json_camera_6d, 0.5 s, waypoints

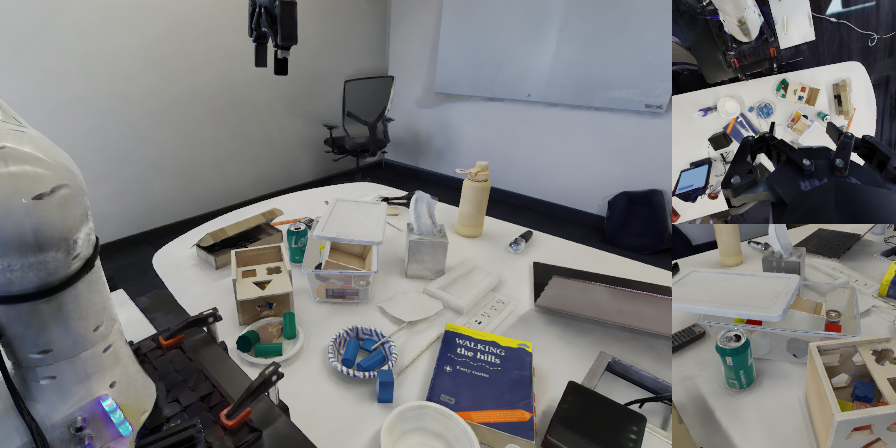R -110 -252 632, -10 88 46, -48 -44 75, 88. Camera 639, -1 -90 -44
{"arm": {"position": [-0.110, -0.252, 0.632], "rotation": [-0.869, 0.148, -0.472, -0.485, -0.443, 0.754], "gripper": 0.088}}

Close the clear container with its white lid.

{"arm": {"position": [-0.079, -0.221, 0.715], "rotation": [-0.922, 0.109, -0.372, -0.378, -0.458, 0.804], "gripper": 0.088}}
